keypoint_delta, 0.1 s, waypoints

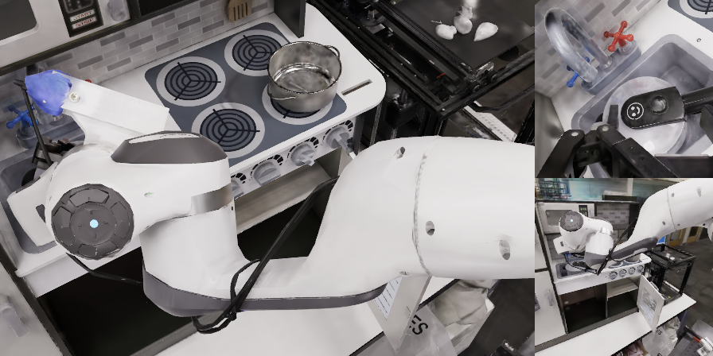R -234 711 553, -24 65 72, 91 40 -6, 76. Camera 1344, 0 81 59, 100 0 0

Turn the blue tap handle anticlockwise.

R490522501477477495489464537
